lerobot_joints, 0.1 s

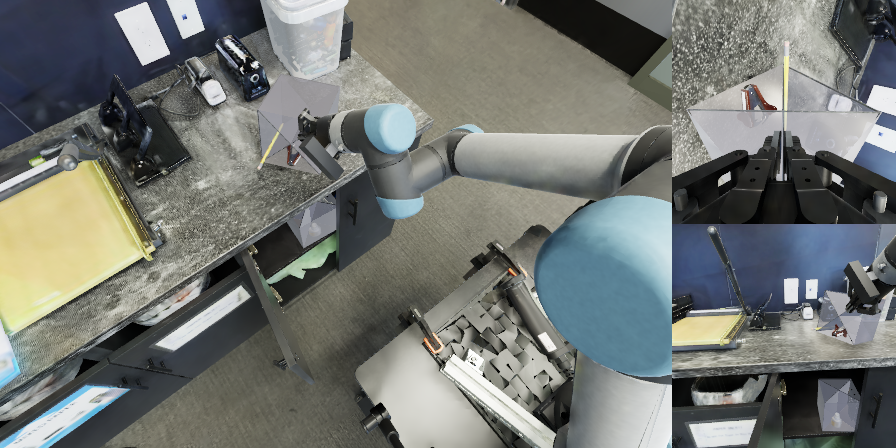R joints -183 -56 100 -181 -78 -113, 772 147 528, 72 17 -67, 59 35 73, 3. Camera 298 384 1147, 37 -25 -89, -56 -83 0
{"j1.pos": -182.8, "j2.pos": -56.0, "j3.pos": 100.0, "j4.pos": -181.0, "j5.pos": -78.2, "j6.pos": -112.6, "grip.pos": 3}

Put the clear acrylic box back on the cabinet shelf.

{"j1.pos": -183.7, "j2.pos": -58.2, "j3.pos": 99.1, "j4.pos": -177.5, "j5.pos": -75.7, "j6.pos": -109.1, "grip.pos": 0}
